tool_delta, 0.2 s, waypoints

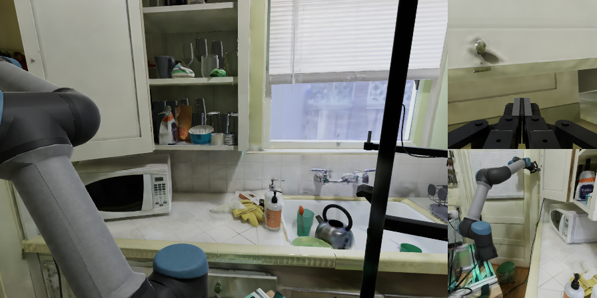R -727 -33 813, 25 38 89, -10 93 -36, 1. Camera 573, 0 22 98, 100 2 0

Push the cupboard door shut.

R501495510500502501499
